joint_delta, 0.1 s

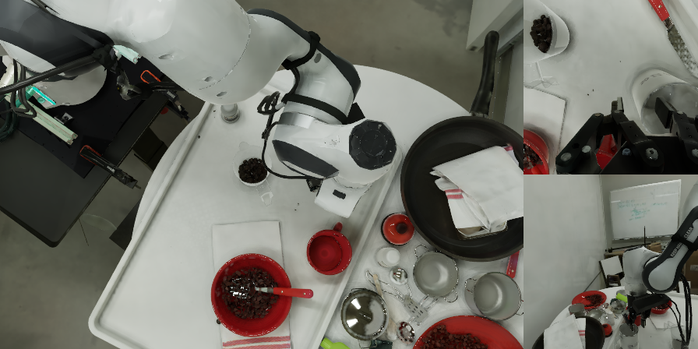R joints 5 33 6 -115 -4 147 49, 582 124 101, -2 0 -100, 56 83 -1, 44. Camera 561 -108 1120, -10 15 -98, 82 57 0

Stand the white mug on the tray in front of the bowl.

R510516492505494520517499
